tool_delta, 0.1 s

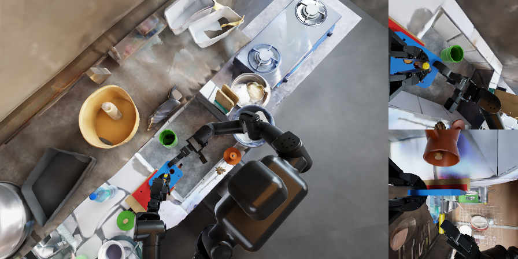R -140 1301 37, -77 0 -63, 0 -100 0, 12. L -153 1207 -28, 15 77 62, 97 0 -23, 16. Camera 1472, 0 98 19, 100 0 0

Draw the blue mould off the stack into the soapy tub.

R500500500500500500488 L509497480500501499484
